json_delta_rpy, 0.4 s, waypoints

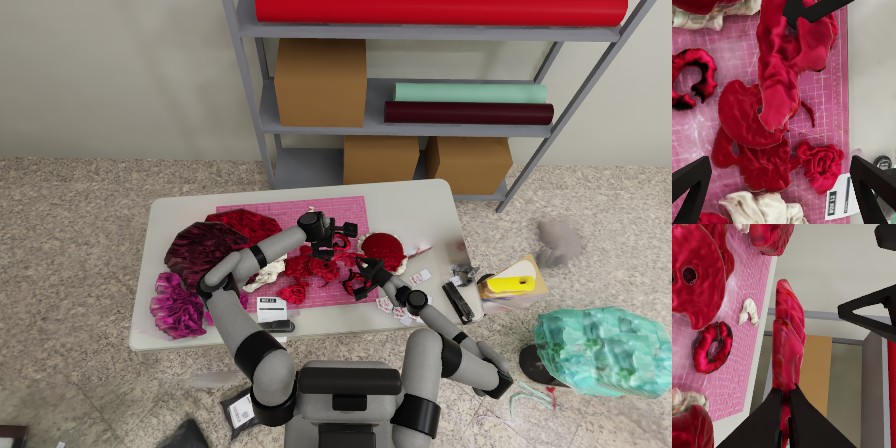R 439 -42 147, 65 73 -21, 13 16 98, 3. L 458 56 196, -10 -18 -98, -99 0 10, 89. Camera -91 24 1344, 49 1 -87, 2 -100 0

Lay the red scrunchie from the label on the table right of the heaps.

{"right": {"position": {"x": 86.3, "y": -124.5, "z": -10.6}, "rotation": {"roll": -2.6, "pitch": 5.3, "yaw": -24.7}, "grip": 0.00}, "left": {"position": {"x": -24.5, "y": 56.3, "z": -21.3}, "rotation": {"roll": -1.0, "pitch": -1.4, "yaw": 3.7}, "grip": 1.00}}
